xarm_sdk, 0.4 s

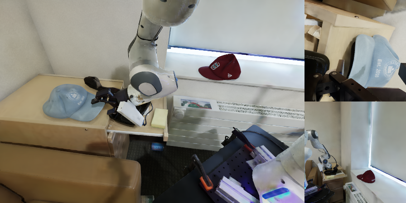R 579 314 69, 53 67 -51, 10 55 83, 86. Camera 81 410 506, 62 -46 -64, -55 -83 7
arm.set_servo_cartesian([578.9, 313.8, 69.1, 121.6, 13.0, 149.5])
arm.set_gripper_position(850)

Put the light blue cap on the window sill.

arm.set_servo_cartesian([601.4, 338.8, 55.2, 123.2, 12.9, 149.4])
